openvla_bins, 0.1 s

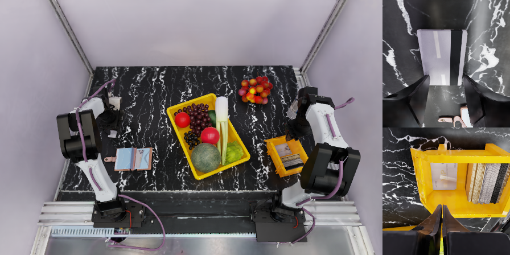R 397 45 942, 25 44 87, 24 84 -49, 0. L -356 18 1089, 1 31 95, 100 7 -3, 49. Camera 963, -1 -50 -86

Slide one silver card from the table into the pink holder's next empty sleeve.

128 128 128 128 128 128 0 128 125 124 128 128 128 136
